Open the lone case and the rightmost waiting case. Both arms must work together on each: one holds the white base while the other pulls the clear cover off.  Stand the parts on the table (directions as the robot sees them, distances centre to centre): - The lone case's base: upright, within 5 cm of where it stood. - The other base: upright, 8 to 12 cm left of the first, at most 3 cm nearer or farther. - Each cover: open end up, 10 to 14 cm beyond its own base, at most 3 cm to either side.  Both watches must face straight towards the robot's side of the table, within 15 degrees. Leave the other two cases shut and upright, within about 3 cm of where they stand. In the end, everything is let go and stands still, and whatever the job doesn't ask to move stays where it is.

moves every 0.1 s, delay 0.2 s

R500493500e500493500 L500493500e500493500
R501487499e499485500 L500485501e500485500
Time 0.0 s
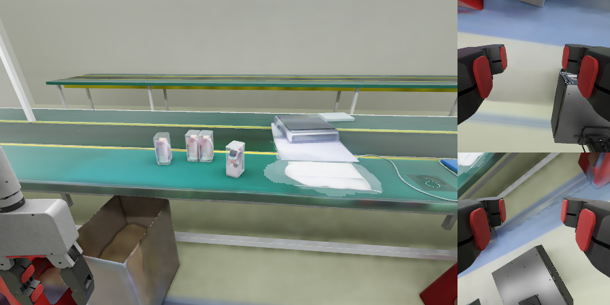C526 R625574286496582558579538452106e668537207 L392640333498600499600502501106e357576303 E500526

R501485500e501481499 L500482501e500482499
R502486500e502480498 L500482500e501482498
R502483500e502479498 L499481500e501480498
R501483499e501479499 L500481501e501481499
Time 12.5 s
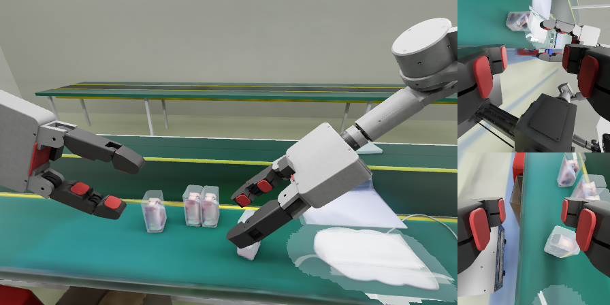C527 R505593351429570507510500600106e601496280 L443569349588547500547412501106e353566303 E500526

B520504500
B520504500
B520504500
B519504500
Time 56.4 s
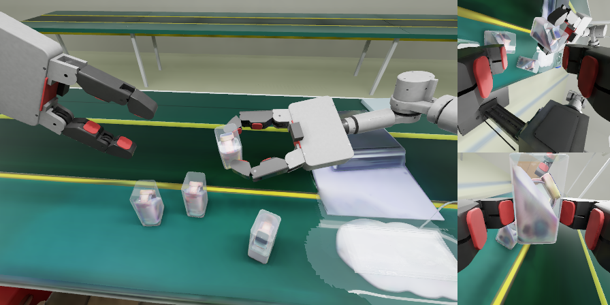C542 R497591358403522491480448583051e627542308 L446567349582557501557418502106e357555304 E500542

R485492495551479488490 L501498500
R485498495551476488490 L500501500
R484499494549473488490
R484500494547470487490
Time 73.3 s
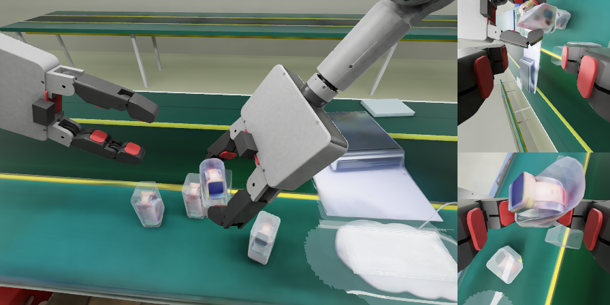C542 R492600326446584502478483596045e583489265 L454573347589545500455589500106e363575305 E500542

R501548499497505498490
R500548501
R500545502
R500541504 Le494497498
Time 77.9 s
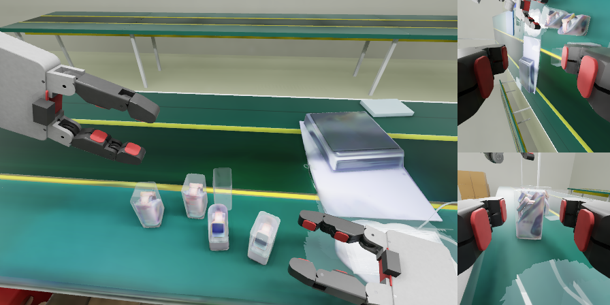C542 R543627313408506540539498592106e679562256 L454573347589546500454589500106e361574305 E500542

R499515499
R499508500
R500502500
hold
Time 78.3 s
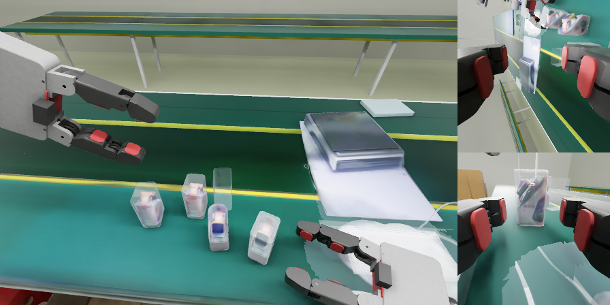C542 R543636312409506541541499591106e677569260 L454573347589546500454589500106e361574305 E500542

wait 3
R494501502
R489501503
R478502508
R467502512
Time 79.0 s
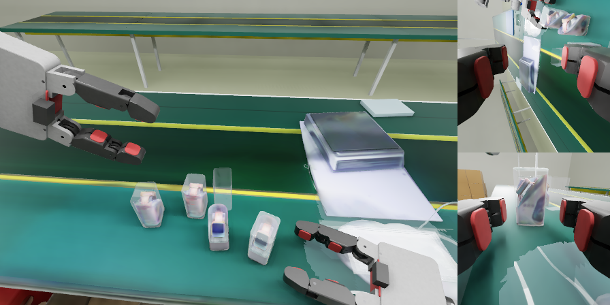C542 R541636313409506541541498591106e676570262 L454573347589546500454589500106e361574305 E500542

R464501514
R464502515
R474502512500501500460
R484501507500500500460
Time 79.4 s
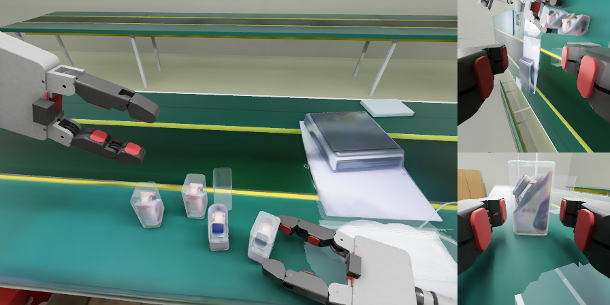C542 R528637318409506541541498591106e673577267 L454573347589546500454589500106e361574305 E500542

R493501503499500500460
R498500501500500500460
R500500500500500500460
R500500499500500500460
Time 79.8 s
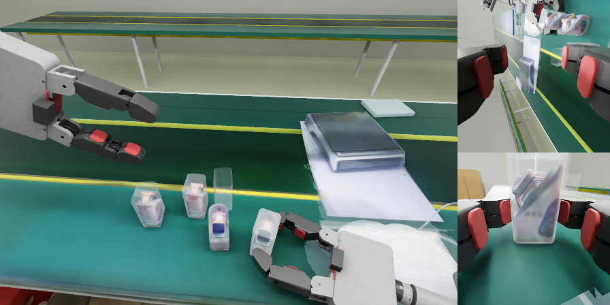C542 R522637321409506542542499591058e671581270 L454573347589546500454589500106e361574305 E500542

R499499500500500500460
R500499500500500500460
R500500499500500500460
hold
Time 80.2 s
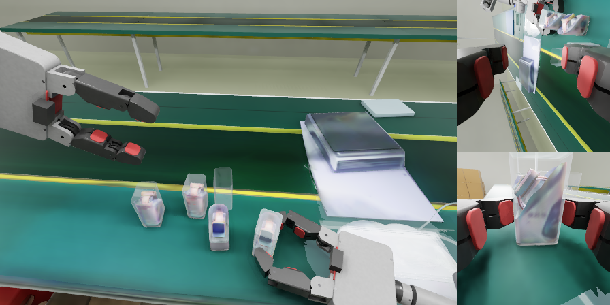C542 R522638321409506542542499591051e671581270 L454573347589546500454589500106e361574305 E500542

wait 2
R500496500 L500500501
R500492500 L501499501
R500483500500497500490 L502499502500500501500
R500474501500495500490 L503500503499500502500
R501463501501489500490 L504499503500500503500
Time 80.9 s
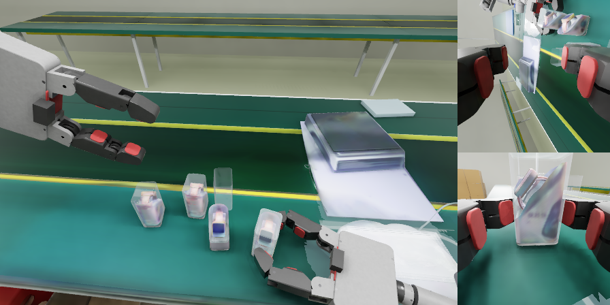C542 R522635320409506541541499591051e671578270 L454573347589546499454589500106e362574305 E500542

R501457501501483500490 L505499504500499504500
R498456502505478497490e488444530 L505498505500499503500
R496452504510474495490e477444539 L505499505500500503500
R492450508521474492490 L505499505500500504500
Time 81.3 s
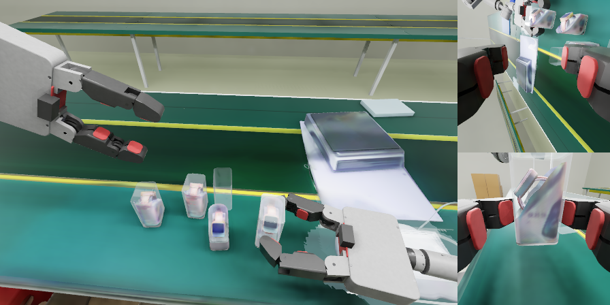C542 R522620321403506523523499597051e671562275 L456573349586550500450586499106e363570307 E500542

R488453512531476490490 L505499505500500504500
R484461518542479489490 L505498505500500503500
R481470519549481489490 L505499504500499503500
R479479523553481490490 L504499503500499503500
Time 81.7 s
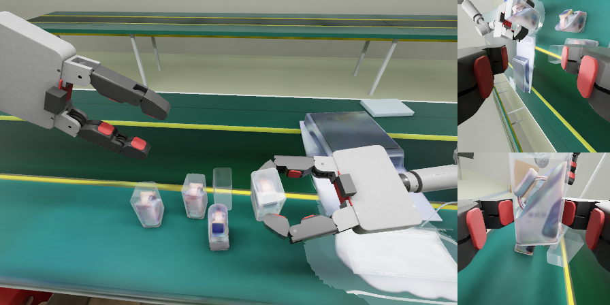C542 R518600326402517492487464592050e660541288 L458572351584554500446584499106e365565308 E500542

R479489523553482490490 L503499503500500503500
R479494524552479490490e463468512 L502499503
R479498525551476489490e457471514 L502499502
R478499524549473490490
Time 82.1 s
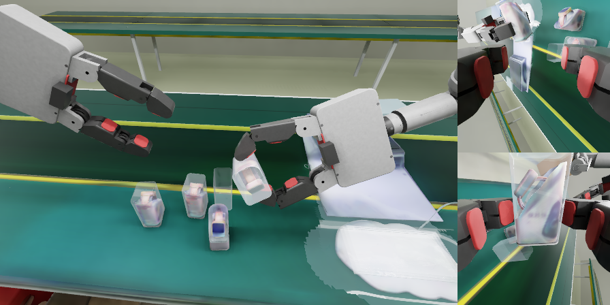C542 R511592335408537488462419545050e649528293 L459572352582557500443582498106e367562310 E500542

R478500524548470489490
R479501524545467489490
R481502523543465489490 L501500500
R483502518540464492490 L506502500
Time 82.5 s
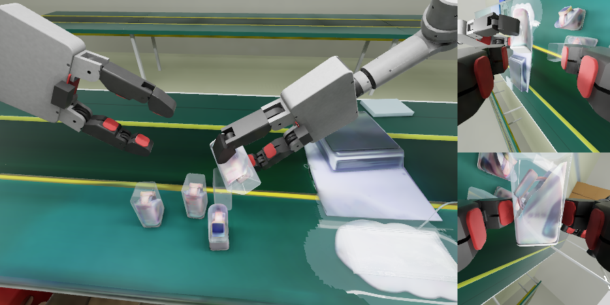C542 R501591347422561490449428454050e627519300 L460572352582558500442582499106e368561310 E500542

R486502513537463494490 L511503500
R491503509529468496490 L518506500
R496502506523474498490 L523507500
R497501501515483500490 L525508500
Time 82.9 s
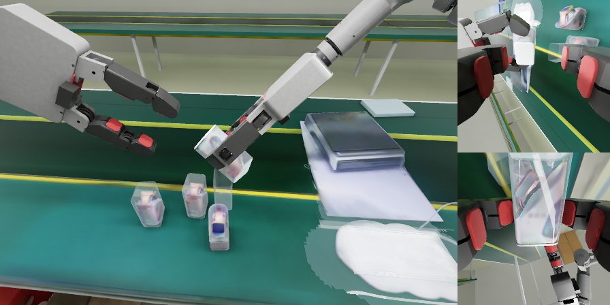C542 R494591355434574492483475405050e606518305 L463573352581558500442581499106e370562311 E500542

R499501500509489500490 L524508500
R500500501504495500490e497499499 L519506500
L515504500e513507504
L508502500e510505503
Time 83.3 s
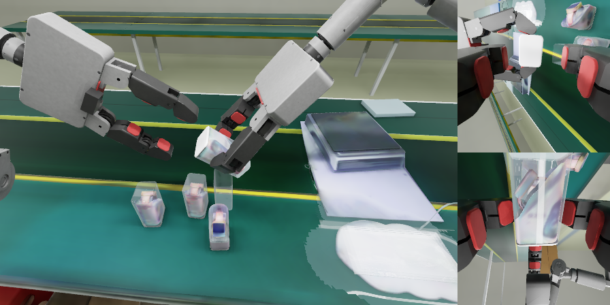C542 R494591355436577492505494400050e600519306 L472576352581558500442581499106e373566312 E500542

L504501500
hold
hold
hold
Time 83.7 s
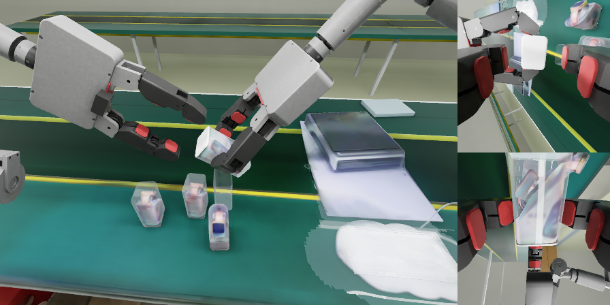C542 R494592355436577492506495400050e599519306 L476576352581558500442581499106e377567313 E500542

hold
L503502501
L505503501502501500500
L510506502504502500500
L514509502505502500500
L515510501503501500500
L515510501
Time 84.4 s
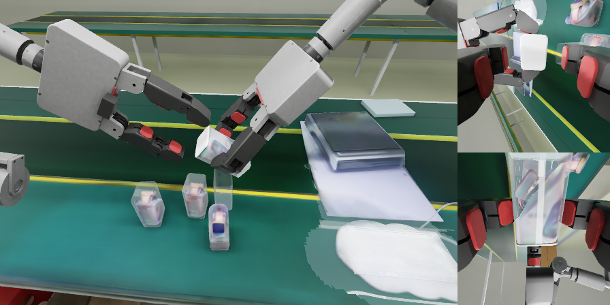C542 R494592355436577492506495400050e599519306 L479579353581558501442581503106e378569314 E500542

L511508501500500500493
L507505500500500500493
L503502500500500500487
L501500500500500500487
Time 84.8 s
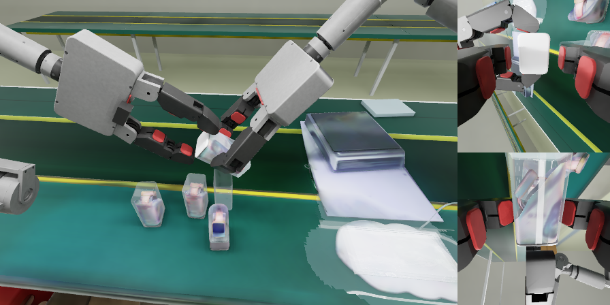C542 R494592355436577492506495400050e599519306 L484582353581558502442581505096e381573314 E500542

L500500500500500500487
L500500500500500500487
L500500500500500500487
L500500500500500500487
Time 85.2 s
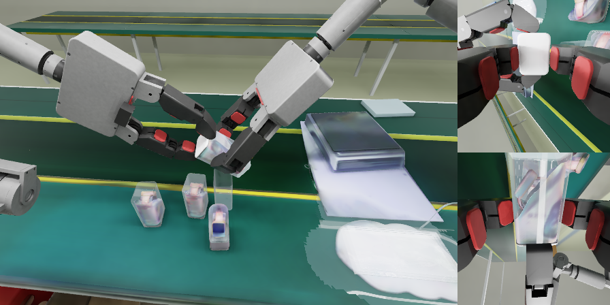C542 R494592355436577492506495400050e599519306 L484583353581558502442581505066e381573314 E500542

L500500500500500500487
L500500500500500500487
L500500500500500500487
L500500500500500500487
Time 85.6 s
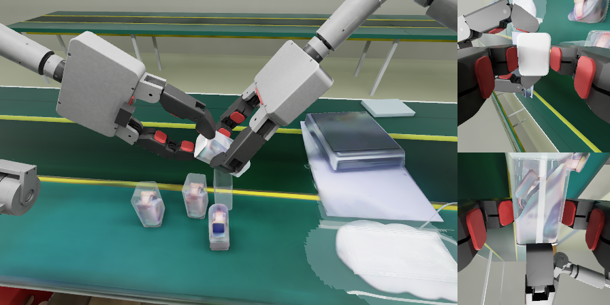C542 R493591355436576492506495400050e599519306 L484583353581558501442581505047e381573314 E500542

L500500500500500500487
L500500500500500500493
R501501500 L500500500500500500493
R502501500 L500500500500500500493
R504503500
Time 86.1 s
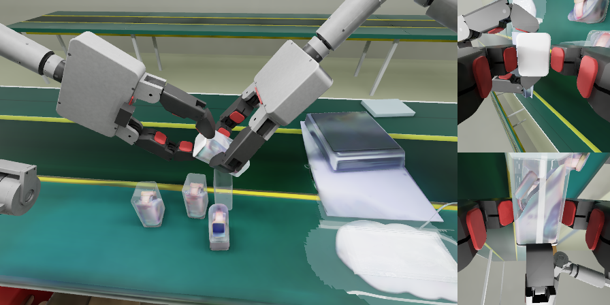C542 R493591355436576492506495400050e599519306 L484583353581559501441581505043e381573314 E500542

R507505500
R509506500
R509506500
R514510500 L498498500
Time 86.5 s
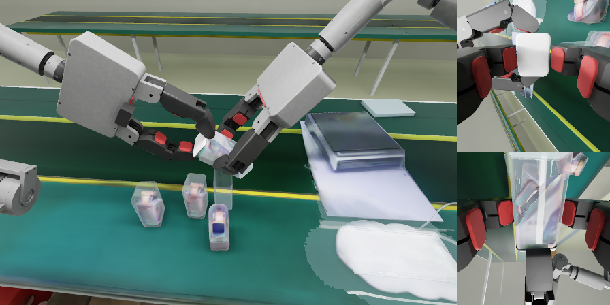C542 R495593355437577492507495400050e602519306 L485583353581559501442581505041e381573314 E500542

R519513501 L496497500
R527519501 L493495500
R532523501 L491493500500500500490
R535525501 L491493499e501496501
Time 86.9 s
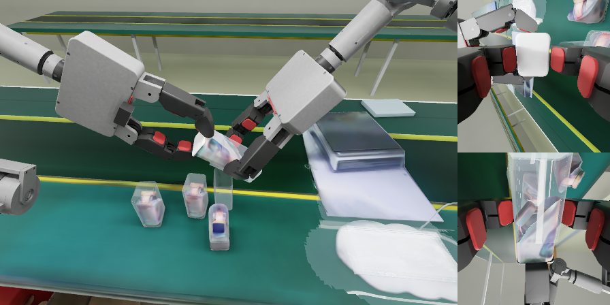C542 R502598355437577492507496400050e610520306 L484582354581558502442581504040e381573314 E500542

R535524501 L491493499e501496501
R527519501 L493495500
R520515501 L494496500
R511512500500500504490 L497498500
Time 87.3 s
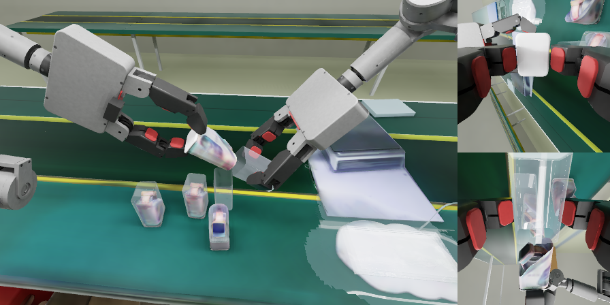C542 R515607355437577492507496400050e622523305 L480580353581559501441581504040e381571314 E500542

R504509500500500507490 L499499499
R500511502499501514490
R498513502499501521490
R497515502499501528490
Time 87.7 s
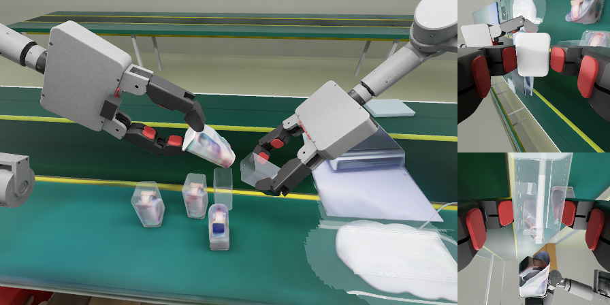C542 R520613356431571492507496400050e632531305 L479579354581558502442581504040e380570314 E500542

R495517503499501533490
R493520503499501532490
R495523503499502530490
R493518501500502524490
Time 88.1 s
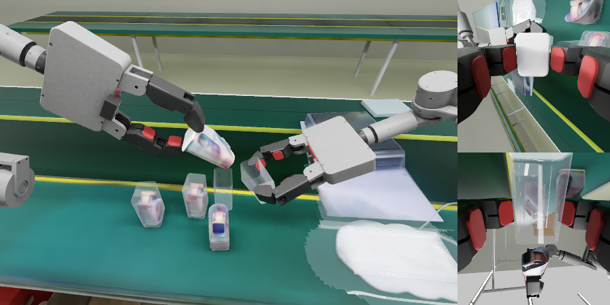C542 R519619358408538492508499400050e644557304 L479579353581558501442581504040e380570314 E500542

R492518500500501518490
R493514501500500510490
R494511498499500504490
R497507498
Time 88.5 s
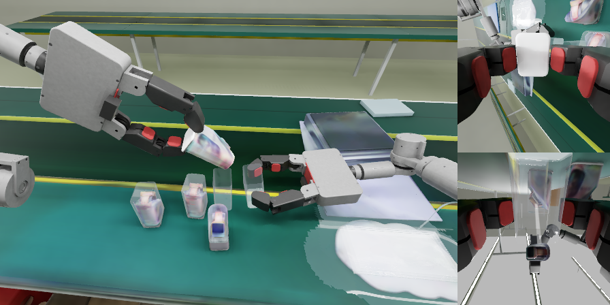C542 R517626359401509494506502400050e635583306 L479579353581559501441581504040e380570314 E500542

R499504500e489503503
Re491501503
hold
hold
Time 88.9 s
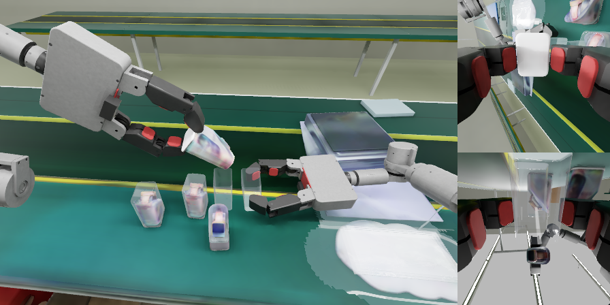C542 R516631359400505494506501400050e629587307 L479579353581559501441581504040e380570314 E500542

hold
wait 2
R499503501e492503502
R499506501e489505502
R500507500500500501490
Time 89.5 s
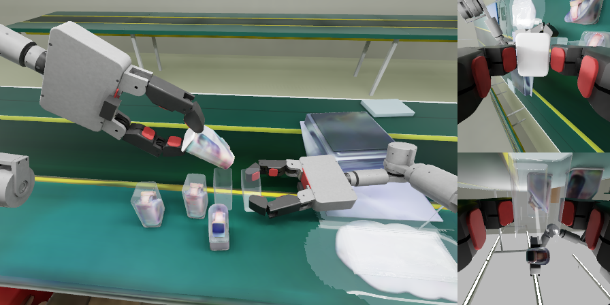C542 R515631359400505494506501400050e627587308 L479579353581559501441581504040e380570314 E500542

R500506500
R499504498500500500540e501502499
R499502498501500500540e507500498
R501503500500501499540
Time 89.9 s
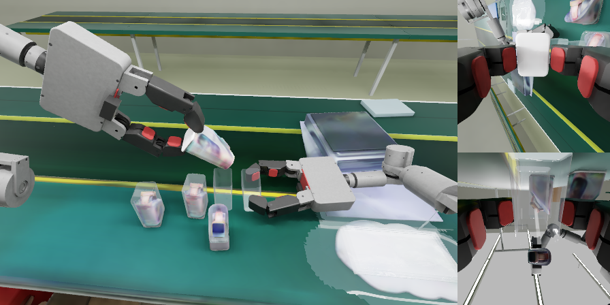C542 R515632359400504495505502400050e622589309 L479579353581559501441581504040e380570314 E500542

R500500501500500500524
R501499501500500500534e494499502
R499500499500500500509e499499501
hold
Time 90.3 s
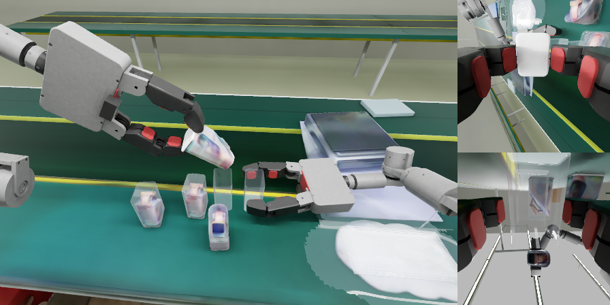C542 R515633359400504495505502400103e624589308 L479579353581559501441581504040e380570314 E500542

hold
hold
hold
hold
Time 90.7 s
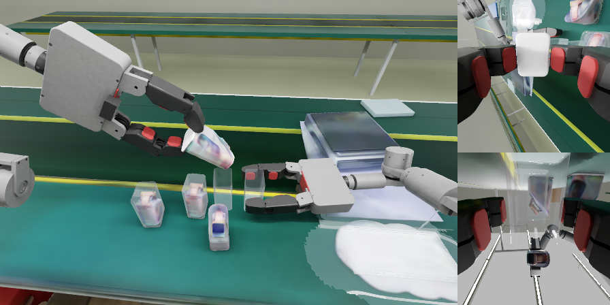C542 R515633359400504495505501400106e624589308 L479579353581559501441581504040e380570314 E500542

hold
R501500500
R506495500
R511490500
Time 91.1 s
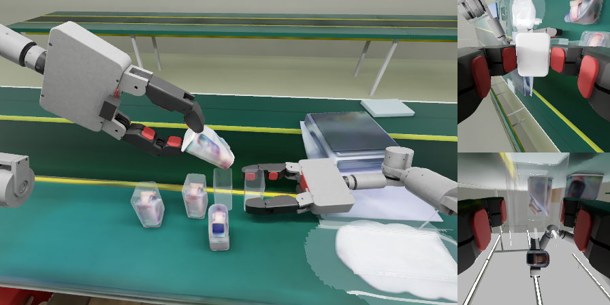C542 R515633359400504495505501400106e625589308 L479579353581559501441581504040e380570314 E500542

R517479501
R520470501
R518456502
R513448501
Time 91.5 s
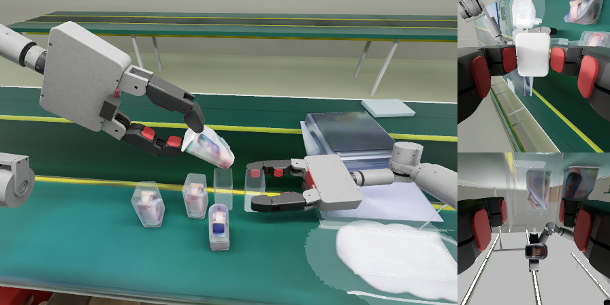C542 R520627358400504494506502400106e632584306 L479579353581559501441581504040e380570314 E500542

R503445499500501499500
R495443498501502498500
R486443496502503497500
R481444496503503496500
